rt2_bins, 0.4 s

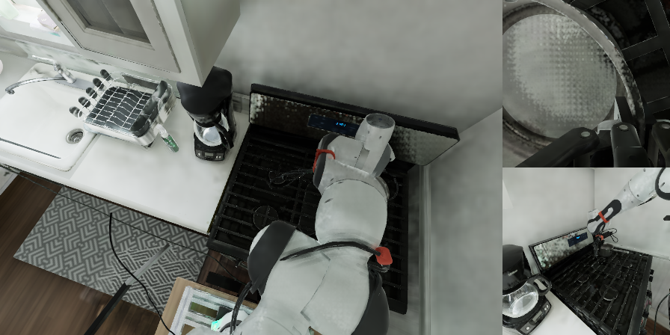R 640 -276 94, -9 -18 -98, 42 88 -21, 7. Camera 248 16 902, 38 12 -92, 29 -96 -1

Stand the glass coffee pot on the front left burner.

0 128 128 128 129 128 127 125
